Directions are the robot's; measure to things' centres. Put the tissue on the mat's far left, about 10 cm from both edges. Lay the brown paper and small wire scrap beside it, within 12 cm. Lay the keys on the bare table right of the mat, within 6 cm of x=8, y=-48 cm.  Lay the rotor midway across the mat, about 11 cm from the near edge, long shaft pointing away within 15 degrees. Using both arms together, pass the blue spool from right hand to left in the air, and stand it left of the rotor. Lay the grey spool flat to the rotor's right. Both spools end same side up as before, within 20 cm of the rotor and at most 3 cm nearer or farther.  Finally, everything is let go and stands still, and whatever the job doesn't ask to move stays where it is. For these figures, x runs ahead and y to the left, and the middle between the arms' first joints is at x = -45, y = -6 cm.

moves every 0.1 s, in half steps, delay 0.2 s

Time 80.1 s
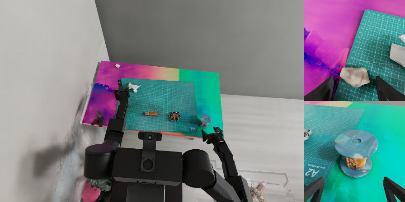C559 R602796371478538590597501524084e619751255 L449805451482570569597500525056e441775343

L492502503498500502492
L490500503500498502492
L492502503500498502492
L492502503498500500492
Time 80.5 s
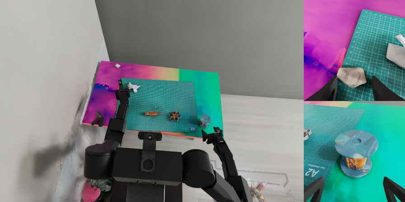C559 R602796371478538590597501524084e619751255 L450805452482570569597500525046e442775344

L492502501498500500492
L490500499500498502492
L490500501500498502492
L494498502500500500492
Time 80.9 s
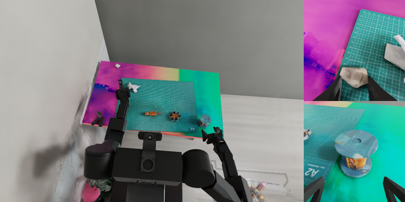C559 R602796371478538590597501524084e619751255 L450805452482570569597500525033e442774344

L494498500500500500492
L492500499500500502492
L492496501500498502492
L494496502502498500492
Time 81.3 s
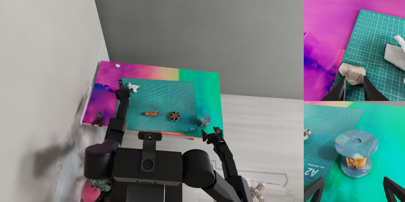C559 R602796371478538590597501524084e619751255 L450805452482570569597500525022e442774344

L496498500502500500495
L496498500500500500495
L502490502500500500506
L512486501
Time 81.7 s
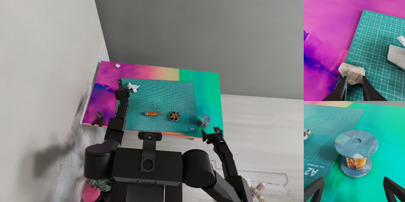C559 R602796371478538590597501524084e619751255 L447805452481570568597501526021e441774344

L514472501
L514454503
L510436505506502500500
L509424507508502499500
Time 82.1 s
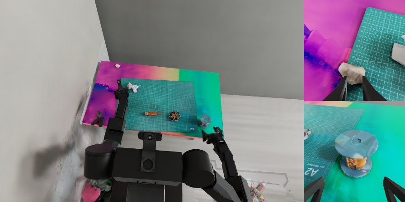C559 R602796371478538590597501524084e619751255 L448804451481573565596501527021e440774344

L509440509510504501500
L511460513510504501500
L513476509506502500500
L513478509
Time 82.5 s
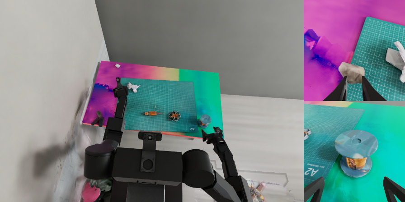C559 R602796371478538590597501524084e619751255 L447797450481573566596500527020e440774344

L515478509
L515478509
L513480509
L510486505
L506494502502502500506
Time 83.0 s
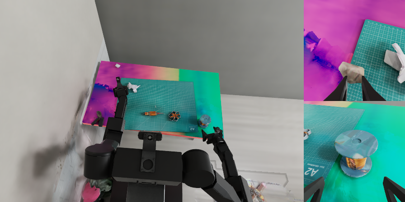C559 R602796371478538590597501524084e619751255 L447796451481572567596500527019e440774345

L504498500
hold
hold
hold
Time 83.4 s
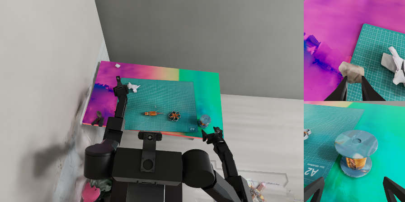C559 R602796371478538590597501524084e619751255 L448794452482571568596500526019e440774345

L516510493
L531518488
L539530483
L539538485
L525548480
L512546479492498501500
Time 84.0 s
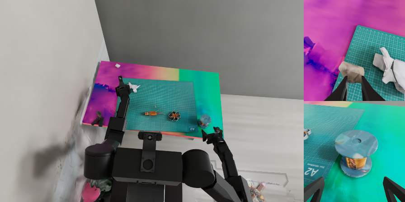C559 R602796371478538590597501524084e619751255 L452794452482568571597499526018e442774345

L509548481492500501500
L507544485494500500500
L507548483492500499500
L509550483492500499500e493504492
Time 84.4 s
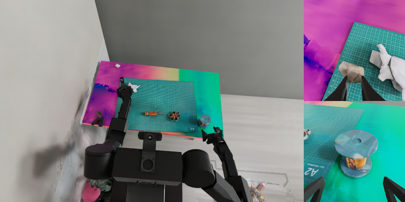C559 R602796371478538590597501524084e619751255 L454796452481568571596500526018e444774344

L505542484492500499500e493504492
L501540484492502503500
L491540487
L491540485494498500500
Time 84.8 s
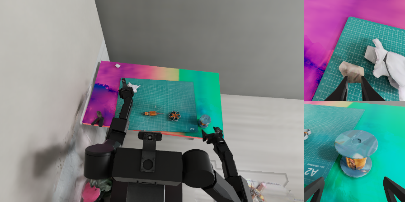C559 R602796371478538590597501524084e619751255 L457799451482569571597499525018e444774345

L491536483492498501519
L493530484494498500519
L493528486494498500512
L493530484494498498500
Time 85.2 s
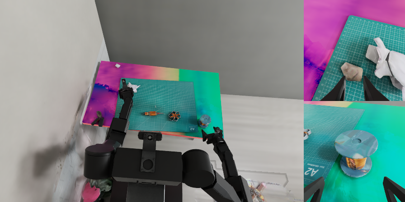C559 R602796371478538590597501524084e619751255 L456800452482568571597500525034e444775344

L493530484494498498500
L495524486
L498514494
hold
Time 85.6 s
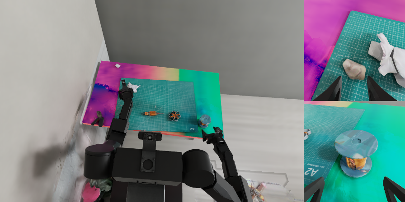C559 R602796371478538590597501524084e619751255 L456804450481570569597500525035e444775344

hold
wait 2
L501478490
L501456480502502502500
L499446460510502501496
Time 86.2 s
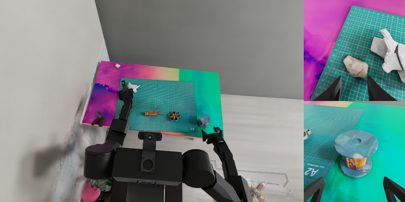C559 R602796371478538590597501524084e619751255 L456805449482572567597500526035e443776342

L490454443512502503500
L489470435508504503500
L489482433508504503500
L487478439512502503500
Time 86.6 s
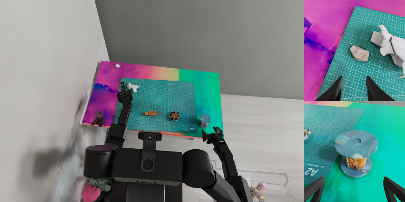C559 R602796371478538590597501524084e619751255 L455799438483570569597500525032e441780334

L490484441508502501500
L493488458506502502500
L492494475508502503500
L493504480506502504500
